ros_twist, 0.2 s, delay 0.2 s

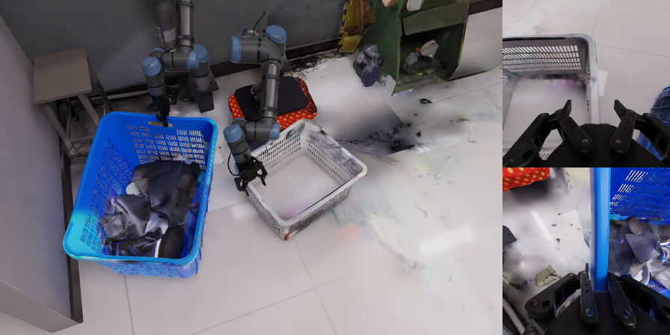R 370 -490 351, 17 -2 -98, 88 -45 16, 26. L 825 -205 252, 50 16 -85, 25 -97 -3, 87. Camera 1612 -508 1650, -54 19 -82, 35 94 -1

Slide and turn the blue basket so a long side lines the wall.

right_twist: {linear: {x: -0.005, y: -0.015, z: -0.001}, angular: {x: -0.01, y: 0.02, z: 0.03}}
right_gripper: {position: 0.000}
left_twist: {linear: {x: -0.016, y: -0.008, z: 0.035}, angular: {x: 0.00, y: 0.00, z: 0.00}}
left_gripper: {position: 0.087}
